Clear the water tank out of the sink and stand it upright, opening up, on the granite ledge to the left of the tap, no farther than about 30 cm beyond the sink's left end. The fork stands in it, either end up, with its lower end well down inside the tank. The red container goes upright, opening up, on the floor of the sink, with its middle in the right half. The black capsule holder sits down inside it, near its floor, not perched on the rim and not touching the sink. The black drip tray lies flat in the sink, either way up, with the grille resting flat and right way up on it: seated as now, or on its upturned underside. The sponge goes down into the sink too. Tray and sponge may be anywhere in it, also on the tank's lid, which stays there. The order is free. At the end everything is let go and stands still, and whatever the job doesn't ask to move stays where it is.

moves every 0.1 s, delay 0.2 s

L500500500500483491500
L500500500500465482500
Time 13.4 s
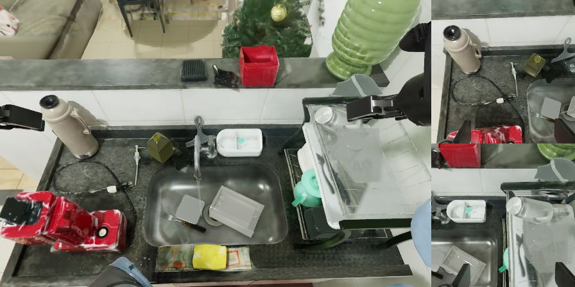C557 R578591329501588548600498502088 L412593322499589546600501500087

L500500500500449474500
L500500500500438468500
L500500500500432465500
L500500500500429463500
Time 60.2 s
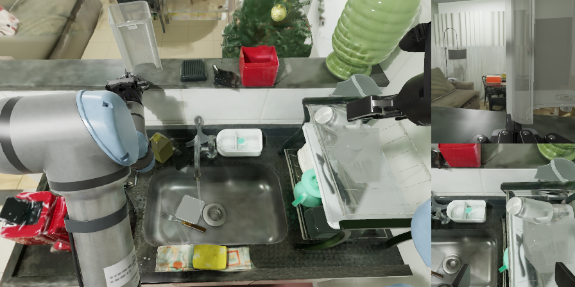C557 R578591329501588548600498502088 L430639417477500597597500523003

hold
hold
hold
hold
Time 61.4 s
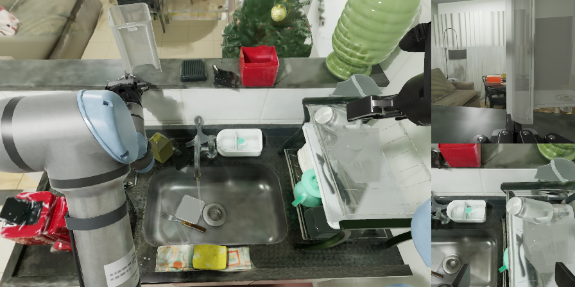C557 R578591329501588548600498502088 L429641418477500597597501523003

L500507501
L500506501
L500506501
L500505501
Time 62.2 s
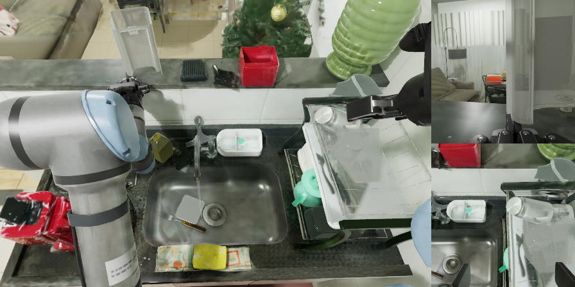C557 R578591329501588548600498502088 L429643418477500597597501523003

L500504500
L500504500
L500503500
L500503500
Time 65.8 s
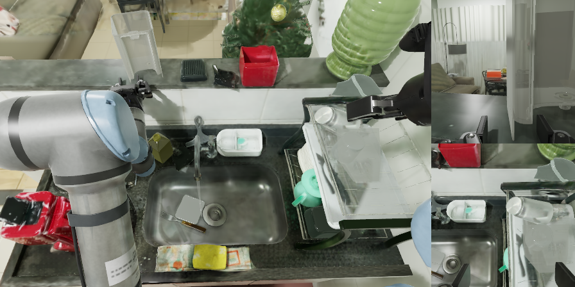C557 R578591329501588548600498502088 L430646416477505597597500523055

L505498482490500498500
L505498484491500498500
L505494484489500497500
L504491484487500497500
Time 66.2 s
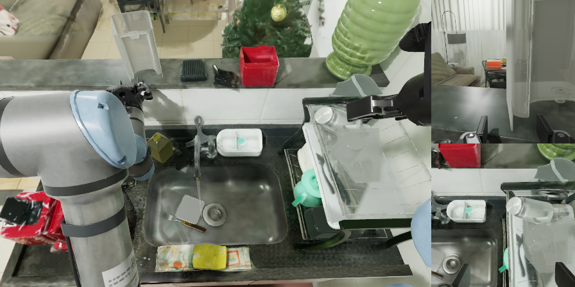C557 R578591329501588548600498502088 L431645412477513596597500523055

L504487484485500496500
L503489487488500497500
L504487488487500497532
L505486489486500497532
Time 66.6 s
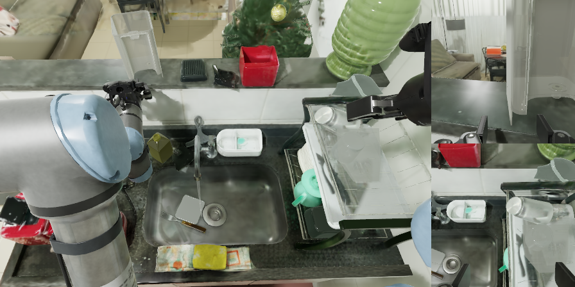C557 R578591329501588548600498502088 L432643408477524594597500523055

L506483489485500496532
L506484490486500497532
L505488492489500497522
L503493494493500498506
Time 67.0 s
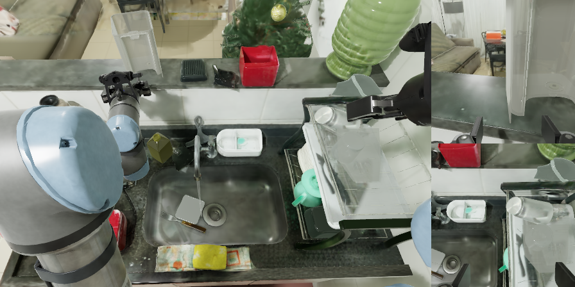C557 R578591329501588548600498502088 L432639406478535591597500524081

L502496497496500499500
L502499498
hold
hold
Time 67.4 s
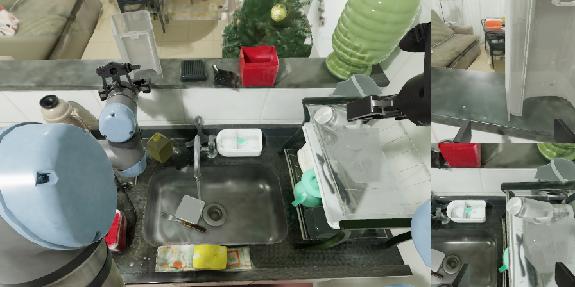C557 R578591329501588548600498502088 L433638405478541589597500524087

hold
hold
hold
hold
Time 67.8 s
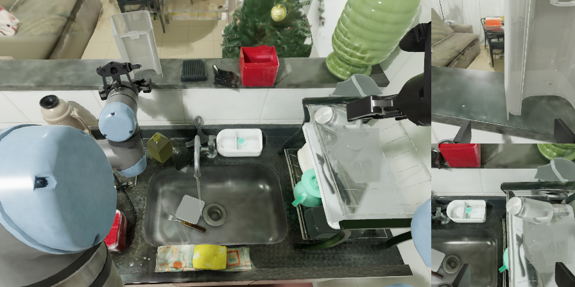C557 R578591329501588548600498502088 L434638404479541589597500523087

hold
L503500501
L512499501497501498500
L527498500494502497500
L543496498490503495500
L559493494486504494500
L571490488483505493500
L579488480480505493500
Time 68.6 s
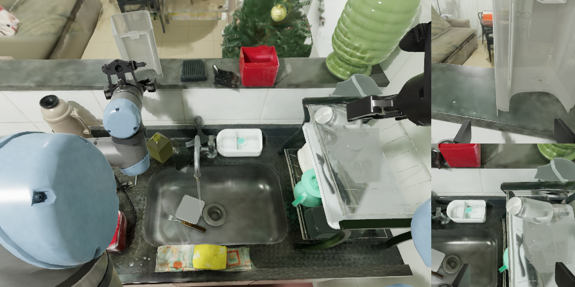C557 R578591329501588548600498502088 L441638404481547586598499522087

L582486472479505493500
L580484466480505494500
L572484463481505496500
L561485464484504497500
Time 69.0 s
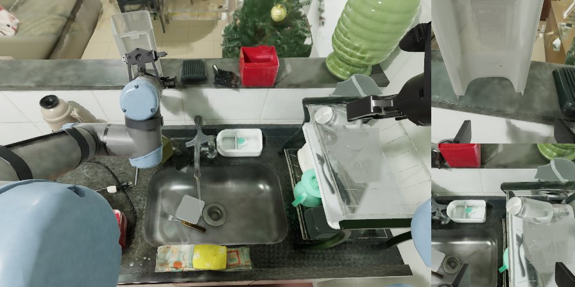C557 R578591329501588548600498502088 L460635400488561578598496518087

L545488470488503498500
L529491479492502499500
L517494488496501500500
L508496494
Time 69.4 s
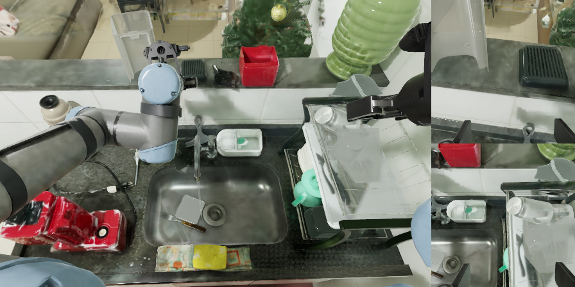C557 R578591329501588548600498502088 L473632391492571570599496515087

L504497498
L502497499
L501498500
L500498500
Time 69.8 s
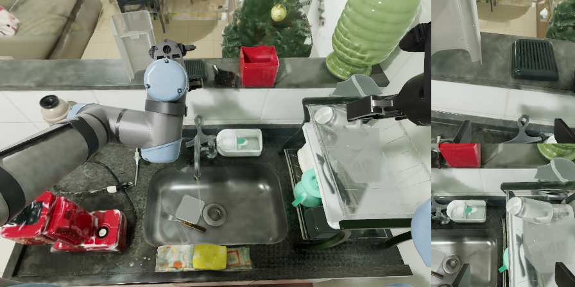C557 R578591329501588548600498502088 L475632390492572569599496515087

hold
hold
hold
hold
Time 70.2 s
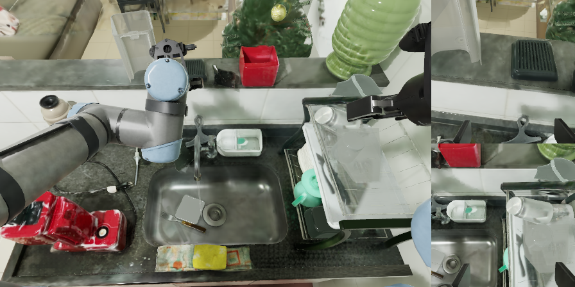C557 R578591329501588548600498502088 L476631390492572569599496515087

hold
L500500503
L502501509498500500500
L504501518495501500500
L506503528492501500500
L508504539489502500500
L510505547486503500500
L512506554483503500500
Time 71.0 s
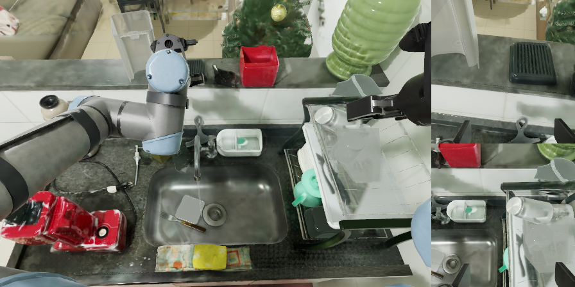C557 R578591329501588548600498502088 L477631395493575566599497515087

L513507558481503500500
L513508560479503500500
L513509559478504499500
L512510555477504499500
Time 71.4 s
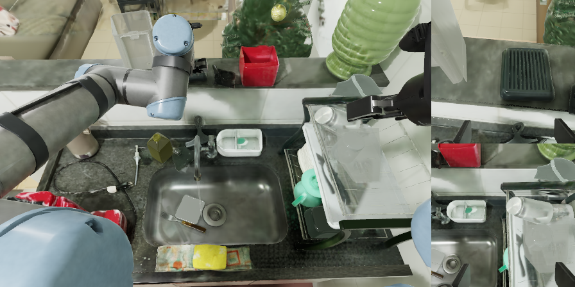C557 R578591329501588548600498502088 L479632408494583555599498512087

L511511550477504498500
L510511544477503498500
L509511537477503498500
L507511529477503498500
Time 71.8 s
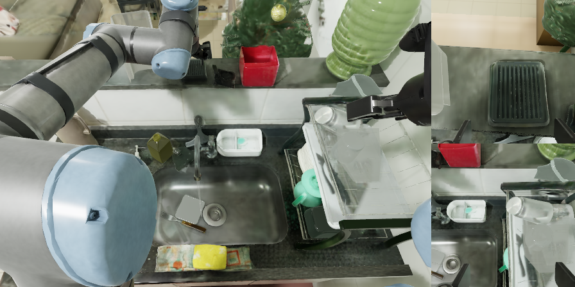C557 R578591329501588548600498502088 L482633421497592539600499509087

L506511522478502498500
L504511515480502497500
L503510510482501497500
L503509506485501498500
